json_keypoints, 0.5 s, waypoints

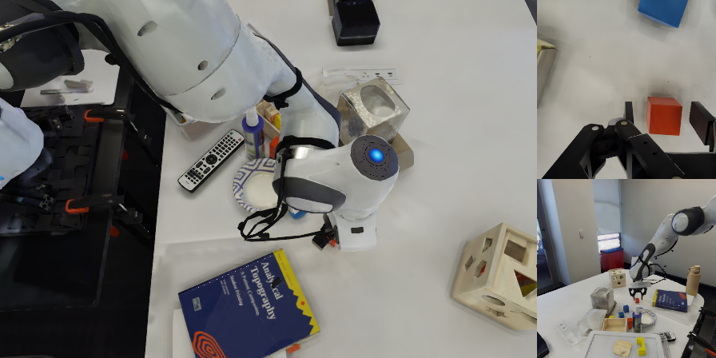R 643 -167 38, -3 1 -100, 72 69 -1, 55. Camera 493 -391 783, 3 44 -90, 100 -8 -1
{"arm": {"points": [646.5, -168.2, 157.9, 615.8, -192.9, 38.5, 670.2, -141.0, 37.4]}}

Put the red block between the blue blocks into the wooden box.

{"arm": {"points": [651.8, -171.0, 150.7, 624.2, -196.1, 30.7, 678.2, -144.5, 30.8]}}
